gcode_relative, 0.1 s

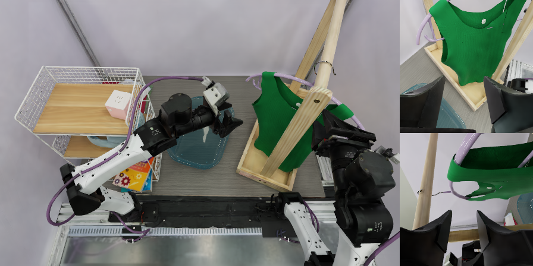R 145 -303 469, 98 -20 -7, -6 8 -100, 44. L 212 -81 410, 41 -91 -7, -91 -41 3, 62. Camera -173 15 955, 50 1 -86, -1 -100 -2

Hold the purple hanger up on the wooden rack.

T1 G91 G1 X0.4 Y0.0 Z1.1 A0.0 B0.0 C0.0 S42.8
T2 G91 G1 X0.2 Y-0.5 Z-0.5 A-0.1 B-0.2 C0.0 S62.8
